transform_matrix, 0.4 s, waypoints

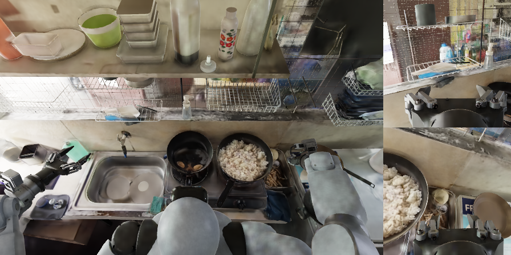R 371 -501 396, 59 -24 -77, 4 -95 32, 55. L 299 453 556, 90 -35 -28, -37 -93 -2, 90. Camera -98 -18 1174, 64 3 -76, 2 -100 -2
right matrix: 0.805 0.035 0.593 0.371 0.216 -0.947 -0.237 -0.501 0.553 0.319 -0.770 0.396; gripper: 0.055
left matrix: 0.251 -0.366 0.896 0.299 -0.120 -0.931 -0.346 0.453 0.961 -0.020 -0.277 0.556; gripper: 0.090

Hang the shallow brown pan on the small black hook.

right matrix: 0.773 0.154 0.615 0.291 0.506 -0.733 -0.453 -0.557 0.381 0.662 -0.645 0.296; gripper: 0.054
